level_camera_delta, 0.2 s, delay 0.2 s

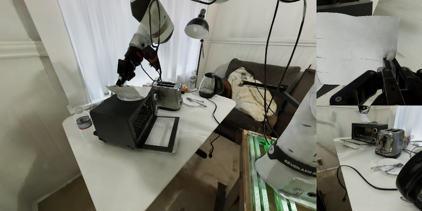R -165 177 475, -43 72 -54, -16 -65 -74, 8. Camera 502, 0 52 86, 100 -1 0

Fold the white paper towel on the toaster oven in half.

R494479492498498505492
